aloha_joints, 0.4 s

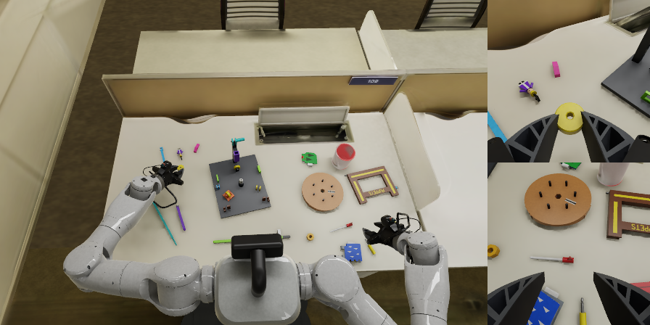R joints 1 52 -9 -121 44 31 51, 207 -468 154, 55 22 -81, 37 -93 0, 52. L joints 47 -14 -26 -97 -71 18 -10, 522 295 94, 69 -40 -61, -50 -87 0, 29. Camera -106 45 1272, 48 -3 -87, -4 -100 1
[0.816, -0.238, -0.452, -1.690, -1.235, 0.312, -0.177, 0.33, 0.013, 0.909, -0.165, -2.112, 0.770, 0.542, 0.892, 0.57]

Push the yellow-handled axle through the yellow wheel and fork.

[0.804, -0.223, -0.461, -1.705, -1.243, 0.331, -0.178, 0.00, -0.085, 0.793, -0.291, -1.984, 0.633, 0.547, 0.846, 0.34]
